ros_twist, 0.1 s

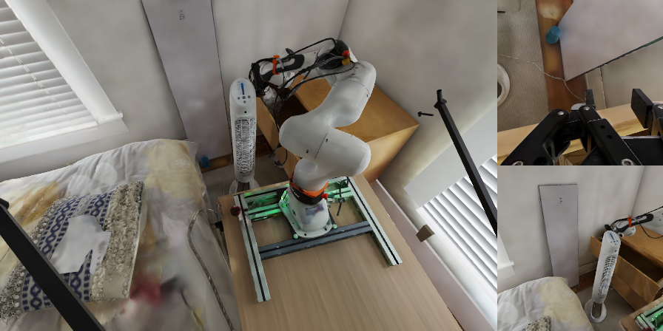R 755 1 93, 32 47 -82, 94 -3 35, 43. Camera -357 301 958, 56 -14 -81, -24 -97 0

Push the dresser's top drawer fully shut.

twist: {linear: {x: -0.002, y: 0.027, z: -0.114}, angular: {x: 0.00, y: 0.00, z: 0.00}}
gripper: {position: 0.043}
